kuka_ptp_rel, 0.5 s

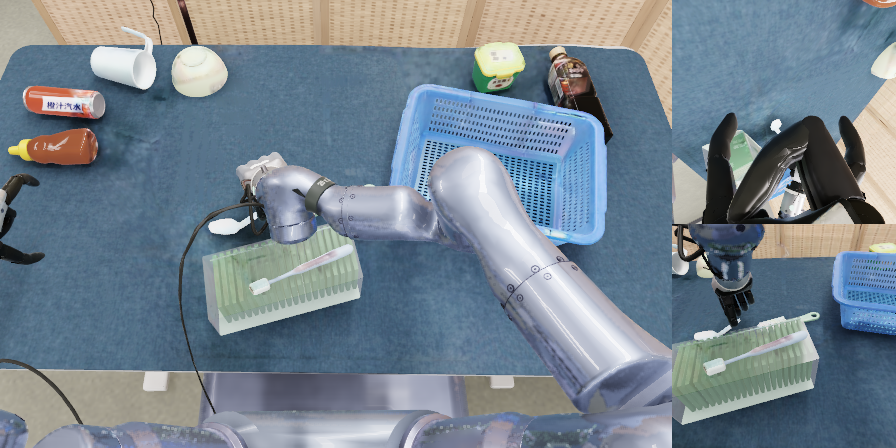R joints 100 -116 41 -51 37 50 -108, 422 122 33, -39 35 -85, 89 39 -24, 3, tips -24 101 101, -47 107 129, -46 76 90, -56 72 72, -63 75 50. L joints -8 -66 -4 -93 81 81 5, 348 435 158, 40 -53 -75, 89 5 45, 96, tips 30 74 132, 43 155 136, 39 78 82, 46 78 64, 56 80 46. Camera -2 -6 795, 47 -1 -88, -2 -100 0

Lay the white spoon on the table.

R: PTP_REL {A1 0.72, A2 -1.38, A3 -1.90, A4 2.93, A5 0.53, A6 -2.36, A7 0.82}
R: GRIP(0.0)
